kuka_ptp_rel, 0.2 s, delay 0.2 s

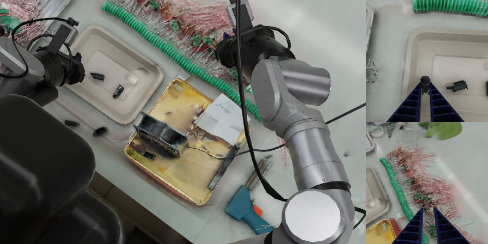R joints -97 -62 97 -87 54 -28 57, 518 -67 219, 35 61 -71, 87 -50 -1, 19. L joints -46 68 -85 -137 10 80 -14, 294 232 50, 53 9 -84, 12 -99 -3, 14. Camera 156 -201 1197, 14 10 -98, 58 -81 0

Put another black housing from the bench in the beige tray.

R: GRIP(19.2)
L: PTP_REL {A1 -5.94, A2 -5.43, A3 2.97, A4 9.10, A5 15.56, A6 -0.41, A7 7.45}
L: GRIP(7.8)
